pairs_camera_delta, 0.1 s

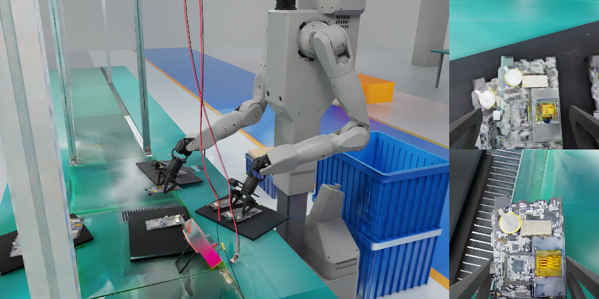R -283 175 1867, -49 87 3, -48 -30 82, 71. L 57 255 1777, -49 87 -8, -53 -22 82, 90. Base. Camera 895, 0 -94 -34

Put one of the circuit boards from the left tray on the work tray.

R: position x=+0 y=+0 z=+0 grip=-7 | L: position x=+3 y=+12 z=+4 rotation rx=+0.1 ry=-0.2 rz=-0.3 grip=+1
